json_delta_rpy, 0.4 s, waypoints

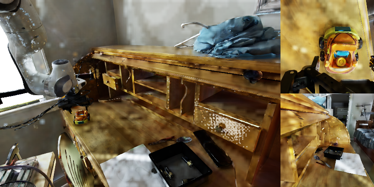R 266 496 84, 3 34 -94, -100 6 -2, 83. Camera 370 -385 508, 29 88 -38, 94 -34 -6

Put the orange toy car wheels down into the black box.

{"arm": {"position": {"x": 1.5, "y": 19.3, "z": -50.7}, "rotation": {"roll": 0.2, "pitch": 0.9, "yaw": -1.1}}}
